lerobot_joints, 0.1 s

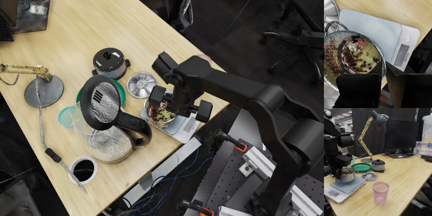R joints 0 109 79 -55 1 58, 368 -5 80, 9 -3 -100, -85 -52 -6, 3. Camera 169 228 698, 35 -29 -89, -64 -77 0
{"j1.pos": -0.3, "j2.pos": 108.8, "j3.pos": 79.1, "j4.pos": -55.2, "j5.pos": 1.4, "j6.pos": 58.5, "grip.pos": 3}

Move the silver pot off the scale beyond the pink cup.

{"j1.pos": -0.2, "j2.pos": 108.0, "j3.pos": 80.2, "j4.pos": -56.8, "j5.pos": 1.4, "j6.pos": 58.6, "grip.pos": 0}
